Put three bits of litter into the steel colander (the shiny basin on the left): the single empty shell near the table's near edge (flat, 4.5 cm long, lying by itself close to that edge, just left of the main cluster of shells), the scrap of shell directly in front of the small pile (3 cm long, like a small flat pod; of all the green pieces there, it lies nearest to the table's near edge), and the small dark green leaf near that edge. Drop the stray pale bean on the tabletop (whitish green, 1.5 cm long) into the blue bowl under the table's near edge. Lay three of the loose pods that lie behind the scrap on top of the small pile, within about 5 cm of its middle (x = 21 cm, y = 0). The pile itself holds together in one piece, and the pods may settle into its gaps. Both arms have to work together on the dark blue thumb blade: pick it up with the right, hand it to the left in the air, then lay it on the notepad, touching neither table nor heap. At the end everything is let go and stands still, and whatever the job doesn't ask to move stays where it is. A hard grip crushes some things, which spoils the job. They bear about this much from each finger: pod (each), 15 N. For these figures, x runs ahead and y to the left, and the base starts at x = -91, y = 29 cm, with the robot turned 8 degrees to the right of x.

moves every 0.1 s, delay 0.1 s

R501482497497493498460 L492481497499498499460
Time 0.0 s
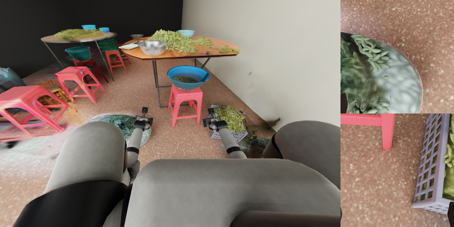C546 R584658387512568572597477505090e577601270 L445655386487565575598521499089e456602268

R504467493493487495460 L483460495499497498460
R509455493492484493460 L476444496501496498462
R510454493492484492469 L474444494500495498482
R507455492492483493485 L478446493499496497500
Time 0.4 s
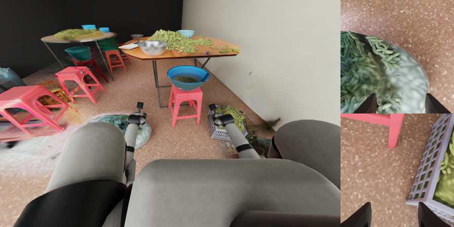C546 R584644385504573568593473523034e587596269 L438641384485567573598519503038e453602267

R507456492492483493500 L478445493499496497500
R510456492491484492500 L477442495500496498500
R509454492491484492500 L478441496500496498500
R509453493492483493500 L478442495500496497500
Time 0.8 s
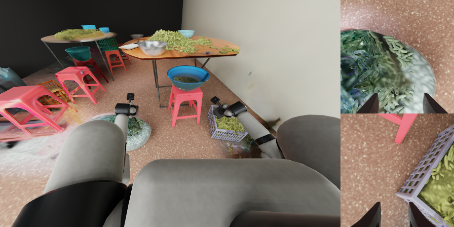C546 R585627382495580559582470548023e603582272 L429620380483570570598515509037e448599269

R510453493492484492500 L478440495500496497500
R510454492492484492500 L478440495500496498500
R508451493492484493500 L478440496501496498500
R510450494493484492500 L478440495501496498500
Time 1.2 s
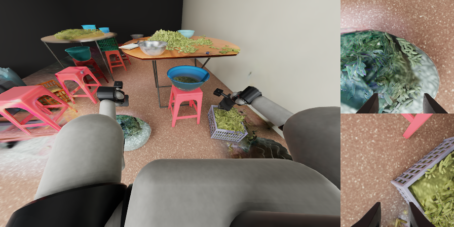C546 R586609379489587548565470570023e614561275 L420599377482572567598510515037e443592275

R508450494493483493500 L475441494500495498500
R509450494493483493500 L470442492501497498500e470452501
R509467496496491495500 L478457494498495500500
R511464497496492494500 L483458496500498500500
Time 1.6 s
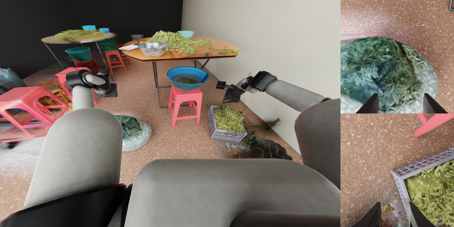C546 R587595371487592537545473585023e618545271 L412582372482571568598507519037e433583275

R506477497496494497500 L493475497498498499500
R506487498498498499500 L495483496497496499500
R509474499497494496500 L489472496499497499500
R506478496496494497500 L493477495497497498500
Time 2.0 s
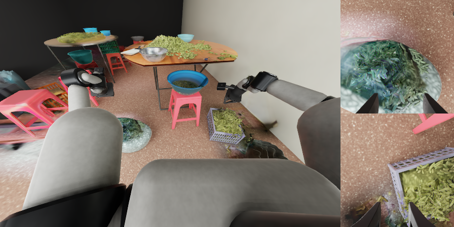C545 R589596372488594532537474589023e618541272 L410581374481572567598506520037e431580278

R507467495495491496500 L484462494500498499500
R506474498497494497500 L490470495498496499500
R508465497495492495500 L482461495500497499500
R507476497497494497500 L491472496497496498500
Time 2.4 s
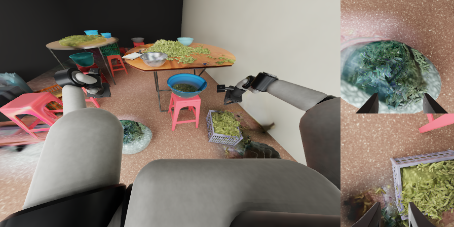C546 R587598370489596525525478594023e616540272 L402582371480573566597505524037e428579276

R506468495495491496500 L484461495500498498500
R507475497497494497500 L490470496499498499500
R507485498498498498500 L494479496498496499500
R507475498497494497500 L490471497499498499500
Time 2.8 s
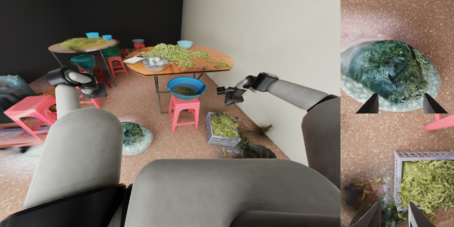C546 R593603372490597520514481597023e621543275 L403585371479574564596503527037e431582276

R504480496496494497500 L493475496498497498500
R506468495494491496500 L484462495499498499500
R504475497496493497500 L491470496498496499500
R506464497496491496500 L483461495500497499500
